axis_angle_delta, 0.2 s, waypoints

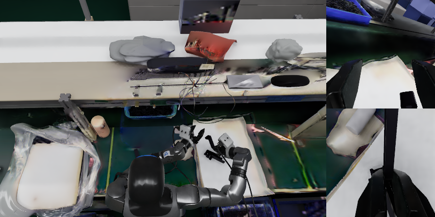R 246 -321 115, 46 54 -70, 64 -75 -16, 7. L 318 -232 204, 74 -67 -9, -56 -68 47, 49. Camera -96 -29 1101, 51 -3 -86, -4 -100 1

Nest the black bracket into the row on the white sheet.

right position: -2.0 -1.3 -1.0; rotation: -0.87 0.34 0.36 11.1; gripper: 0.0
left position: 0.0 0.0 0.0; rotation: -0.77 0.44 0.47 0.1; gripper: 5.0
